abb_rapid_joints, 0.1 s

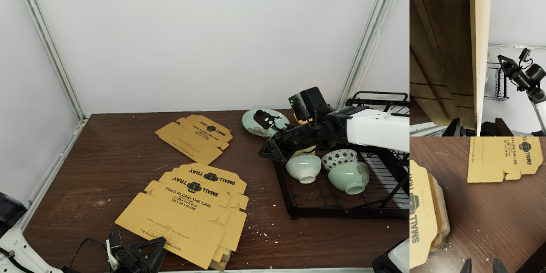R joints 27 84 59 -25 -19 -14, 324 -176 160, 40 55 -73, 76 -65 -8, 23. L joints -105 100 11 73 -63 -106, 76 95 102, 75 -65 -13, 12 -6 99, 37. Camera -191 -15 654, 76 1 -65, 0 -100 -2
T_ROB_R: MoveAbsJ [26.9,84.2,58.6,-24.8,-18.8,-13.8], vmax, fine, tool0;
T_ROB_R: g_MoveTo 22.6;
T_ROB_L: MoveAbsJ [-104.6,100.0,11.1,73.0,-62.9,-105.6], vmax, fine, tool0;
T_ROB_L: g_MoveTo 36.9;

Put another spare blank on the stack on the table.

T_ROB_R: g_MoveTo 23.0;
T_ROB_L: MoveAbsJ [-104.5,100.5,11.1,73.4,-63.2,-105.4], vmax, fine, tool0;
T_ROB_L: g_MoveTo 35.9;
